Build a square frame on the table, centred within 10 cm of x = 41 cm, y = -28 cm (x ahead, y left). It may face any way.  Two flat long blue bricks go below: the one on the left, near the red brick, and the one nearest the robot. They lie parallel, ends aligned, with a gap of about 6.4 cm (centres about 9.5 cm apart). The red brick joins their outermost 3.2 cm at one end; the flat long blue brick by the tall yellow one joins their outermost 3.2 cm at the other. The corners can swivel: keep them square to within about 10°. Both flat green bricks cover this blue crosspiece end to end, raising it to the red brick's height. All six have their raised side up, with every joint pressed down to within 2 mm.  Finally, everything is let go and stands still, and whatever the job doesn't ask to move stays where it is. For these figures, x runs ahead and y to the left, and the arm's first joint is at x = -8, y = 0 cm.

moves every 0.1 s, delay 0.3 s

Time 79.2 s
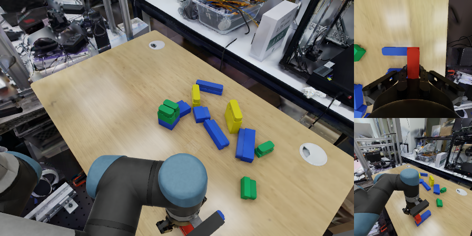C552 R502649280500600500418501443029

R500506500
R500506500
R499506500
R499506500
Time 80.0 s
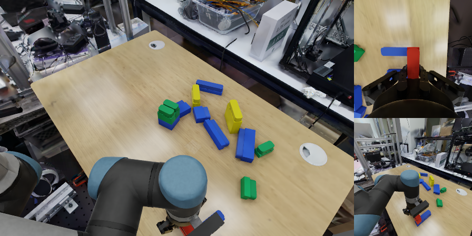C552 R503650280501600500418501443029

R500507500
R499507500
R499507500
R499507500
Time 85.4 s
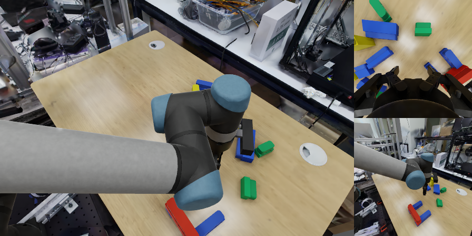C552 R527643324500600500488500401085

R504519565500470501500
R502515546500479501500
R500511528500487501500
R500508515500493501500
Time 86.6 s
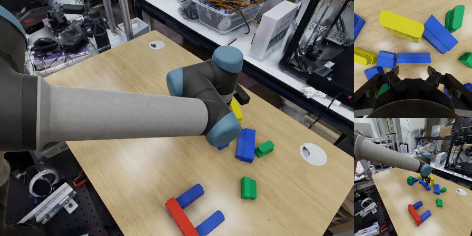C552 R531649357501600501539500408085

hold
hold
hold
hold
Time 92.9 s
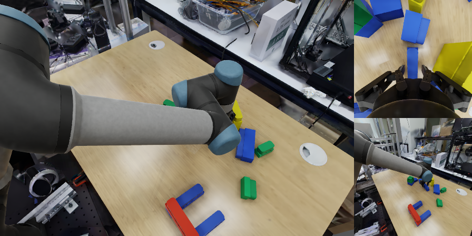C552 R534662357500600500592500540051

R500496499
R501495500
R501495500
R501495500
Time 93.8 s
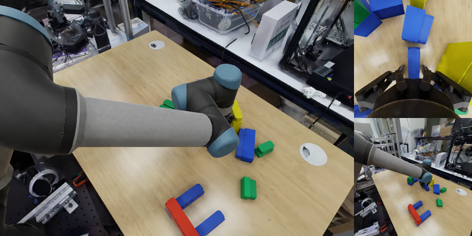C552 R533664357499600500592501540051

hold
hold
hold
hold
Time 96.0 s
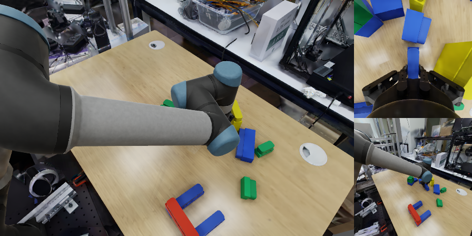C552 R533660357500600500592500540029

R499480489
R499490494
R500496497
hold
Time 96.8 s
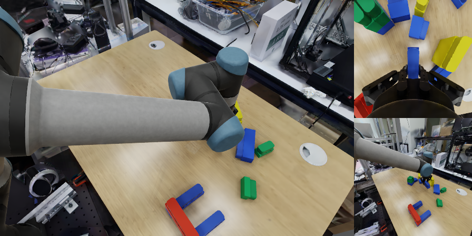C552 R532647351500600500592500540029

R501503502
R501503502
R501502501
hold
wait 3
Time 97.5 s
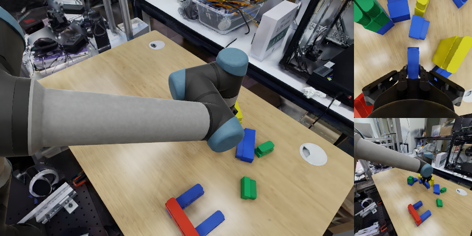C552 R532648352500600500592500540029

hold
R500499491
R501500468500497500490
R499501435500494500490
R494501400500491500490
R485503372500488500490
R485502393500490500490
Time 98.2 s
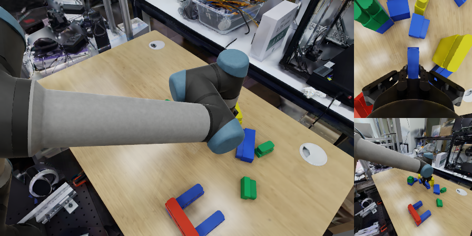C552 R533648349500600500591500541029

R476503387500489500490
R469504391500490500490
R464505397500490500490
R467505415500492500490
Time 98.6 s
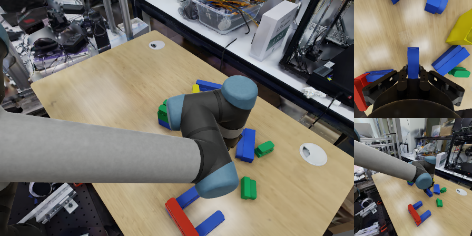C552 R532649324500600500588500548029

R474503441500494500490
R483502464500496500490
R490500481
R494500490
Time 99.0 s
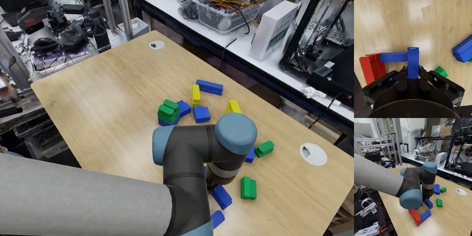C552 R526650300500600500584500555029

R496499495
R497499497
R497499499
R498499500
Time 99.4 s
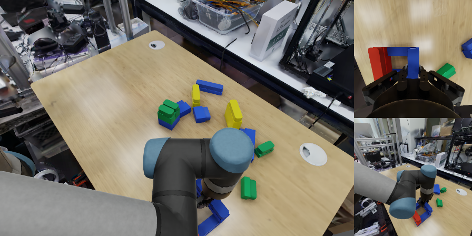C552 R523651294500600500582500557029

hold
hold
hold
hold
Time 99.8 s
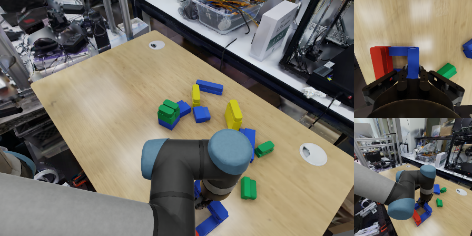C552 R522651293500600500582500557029

R500501500
R500502500
R500503500
R499504500
R499505500
R499506500
R498506500
R498506500
R499507500
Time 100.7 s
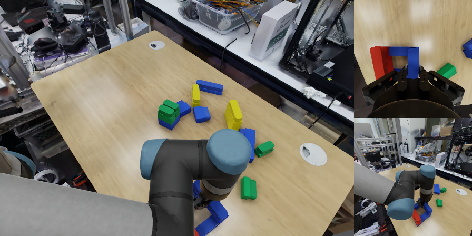C552 R522651293500600500582500557029

R499507500
R499507500
R499508500
R499507500
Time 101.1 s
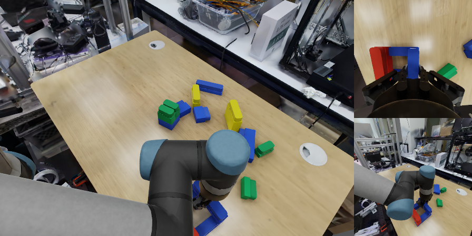C552 R522651293500600500582500557029

R499508500
R499508500
R499508500
R499508500
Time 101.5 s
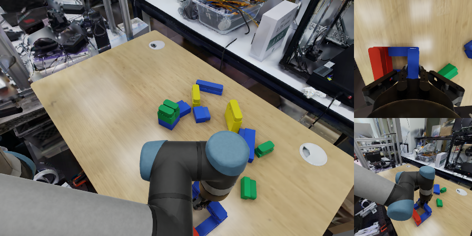C552 R522652293500600500582500557029

R499507500
R499507500
R499507500
R499508500
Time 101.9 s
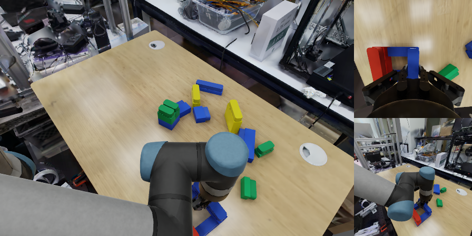C552 R522653293500600500582500557029

R499508500
R499508500
R499508500
R499508500
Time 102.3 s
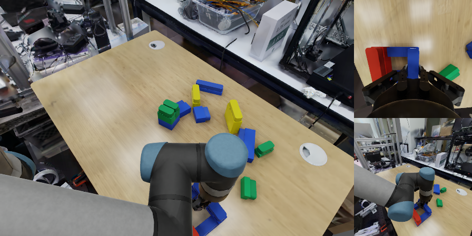C552 R522654293500600500582500557029

R499508500
R499508500
R499508500
R500508500
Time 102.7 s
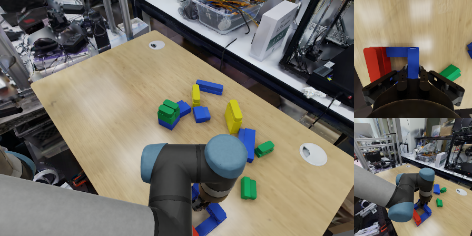C552 R522655293500600500582500557029

R500508500
R499508500
R499507500
R499507500
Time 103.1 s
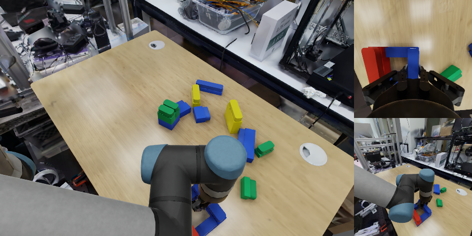C552 R522656293500600500582500557029

R499507500
R499508500
R499508500
R499508500
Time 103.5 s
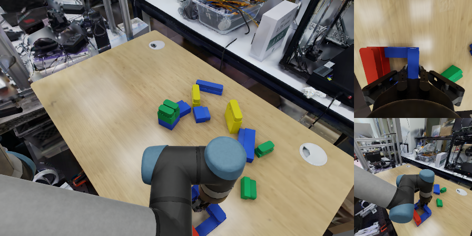C552 R522657293501600500582500557029

R499508500
R499507500
R500500500
R500500500500500500490
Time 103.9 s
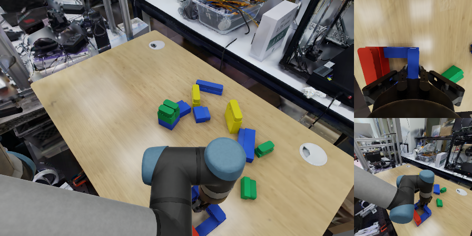C552 R522658293501600500582500557029

hold
hold
R500500500500500500522
R500500500500500501522
R500483500500500501522
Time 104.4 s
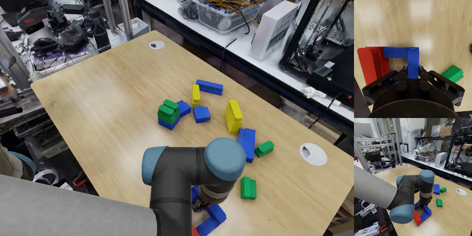C552 R522658293501600500582499557029

R500466500500500501522
R504459504500500501507
R509456507500500500491
R509467507500500500487
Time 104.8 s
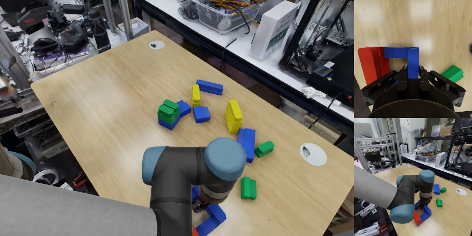C552 R522657293500600500582500557039

R507477505500500500487
R505486503
R503492502
R502495501
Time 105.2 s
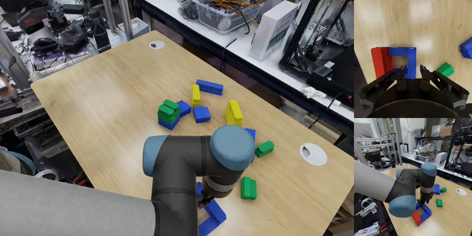C552 R523648294500600500582500557040

R502497501
R502498500
hold
hold
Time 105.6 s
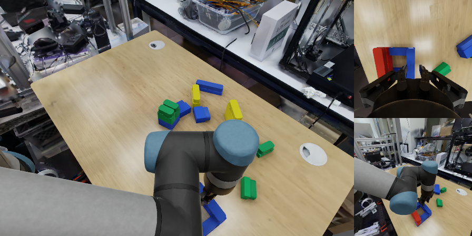C552 R524646295500600500582501557038

hold
hold
hold
R502500501500499500500
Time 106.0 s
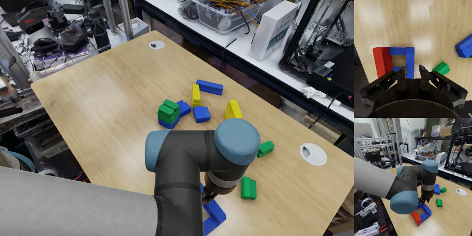C552 R524645295500600500582500557038

R510499504500495500500
R522498510500488500500
R536497516500480500500
R549496524500472500500
R561496532500465500500
R570497539500459501500
R576499547500454501500
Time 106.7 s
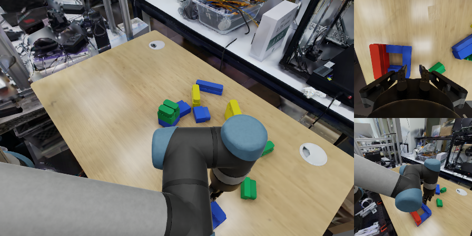C552 R529644297500600500577500564038

R579502553500450501500
R578505559500447501500
R575509563500446501500
R569512565500446501500
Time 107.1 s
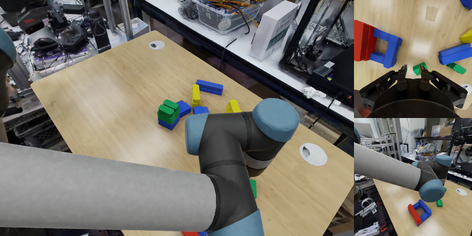C552 R545642306501600500553500585038

R562514566500448501500
R553516564500451501500
R544517559500455501500
R535517553500461501500
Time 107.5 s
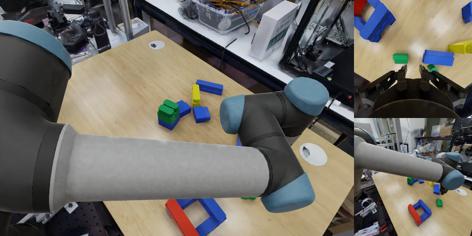C552 R563643320501600500512500599038

R526516544500468501500
R518514533500477501500
R511511521500485501500
R506509513500491501500
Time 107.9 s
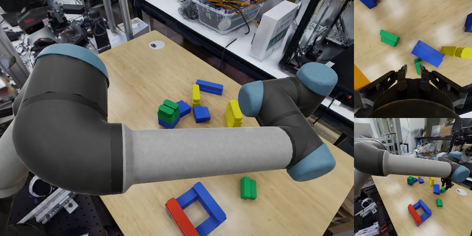C552 R575645335500600500474500597038

R502508507500495501500
R500507504
R499506502
R499506501
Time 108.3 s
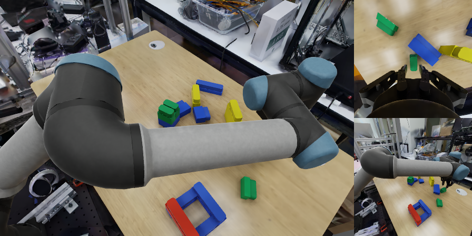C552 R578647341500600500460500592038

R499505501
R500504501
R500502500
hold
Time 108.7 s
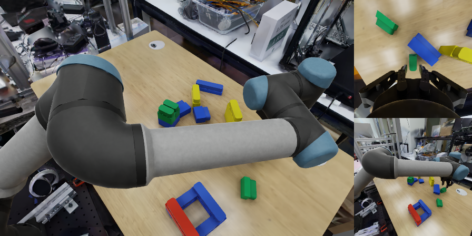C552 R578648341500600500458500591038

hold
hold
hold
R500510499
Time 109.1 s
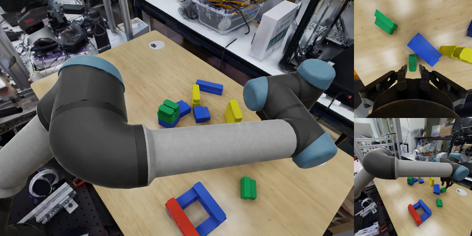C552 R578649342499600500458500591038

R500529498
R499539497
R499536497
R499527497
R499517498
R499510498
R499506499
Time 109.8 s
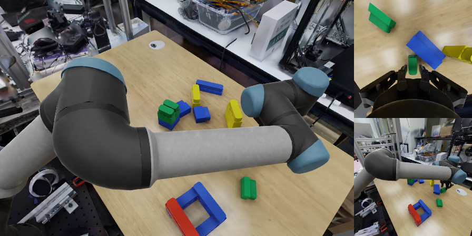C552 R578655341500600500458500591038

R500502499
hold
R500498500
R500497500
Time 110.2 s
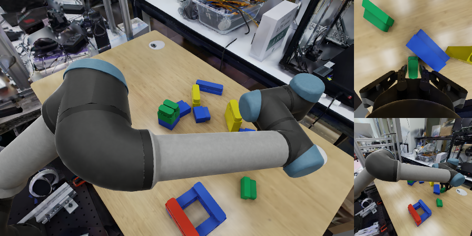C552 R578659341500600500458500591038

R500497500
R500497500
R500497500
R501497500
R501497501
R501497501
R501498501
hold
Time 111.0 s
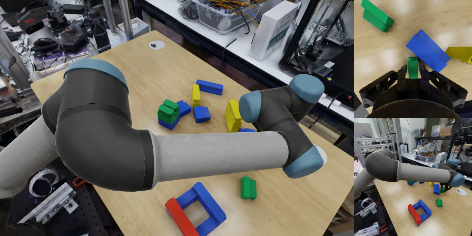C552 R578659341499600500458500591038

hold
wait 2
R500500500500500499462
R500500500500500499462
R500500500500500500462
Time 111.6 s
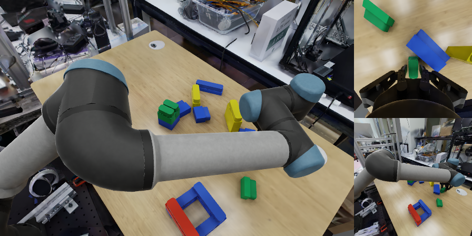C552 R578659341499600500458500591038

hold
R499500500500500500473
R499500500500500500478
R499500500500500500478
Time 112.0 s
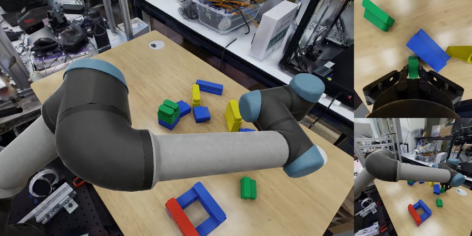C552 R578659341500600500458500591025

R500500500500500500478
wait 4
R500485500
R500470500
R491455494
R483445489
R483454489
R486468490
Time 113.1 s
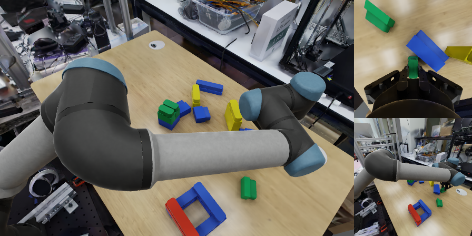C552 R578656341500600500458500591022

R491481493
R495491496
R497496497
R498499498
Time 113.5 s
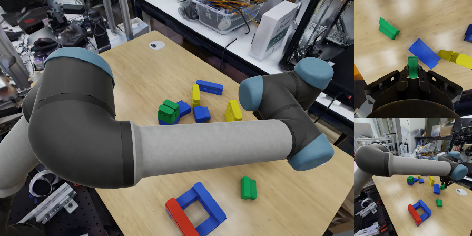C552 R575645339500600500458500591022

R499500498
hold
hold
hold
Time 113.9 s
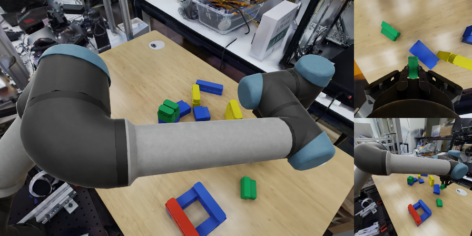C552 R574644338500600500458500591022

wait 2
R499500499
R496499495500505500490
R490497489500510500490
R484494481500518500490
R476491473500525499490
R468489466500532499490
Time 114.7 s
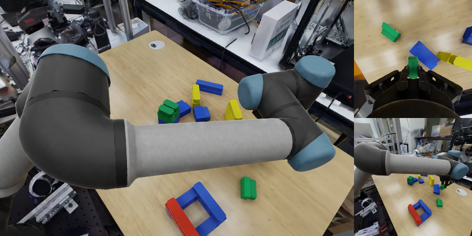C552 R573644337500600500459500591022

R459489460500538499490
R451489455500543499490
R443491452500547499490
R436492451500550499490
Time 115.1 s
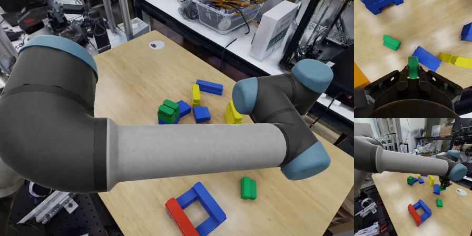C552 R568642332499600500476500597022

R430495451500551499490
R426498453500552499490
R424501455500551499490
R424503459500549500490
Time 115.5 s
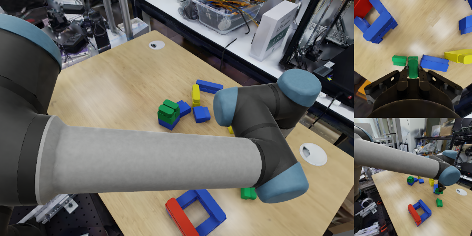C552 R555640320500600500514500599022

R426505463500546500490
R431506468500542500490
R439507474500536499490
R449507480500529499490
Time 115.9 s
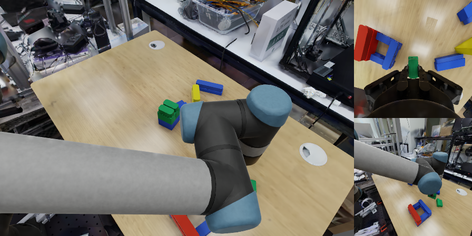C552 R537640309500600500553500585022

R463506486500521499490
R476504491500514499490
R487502495500508499490
R494501498500504499490
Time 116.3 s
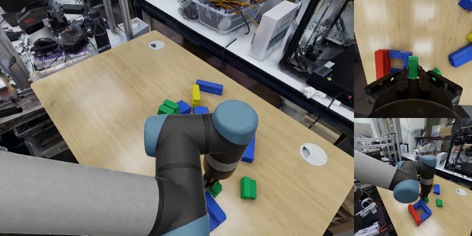C552 R522641302499600500577501564022

R498500499
hold
hold
hold
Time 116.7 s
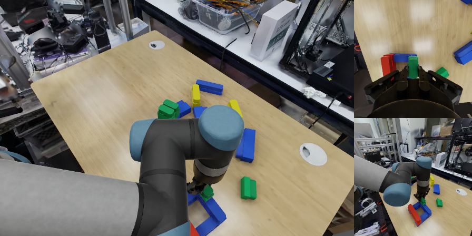C552 R518642300500600500582500558022

hold
hold
R500501500
R500502500
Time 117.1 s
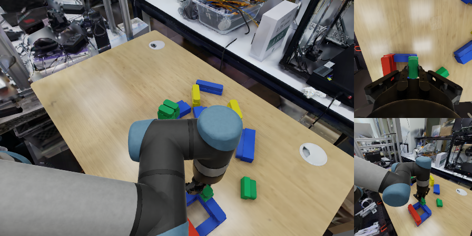C552 R518642300500600500582500557022

R500503500
R500504500
R499505500
R499506500
R499506499
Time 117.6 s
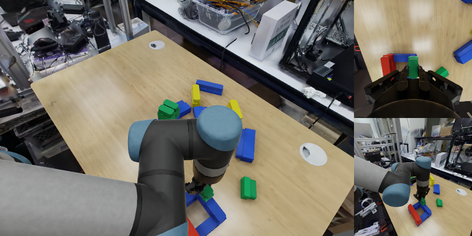C552 R518642300501600500582499557022

R499506499
R499506500
R500506500
R500507500
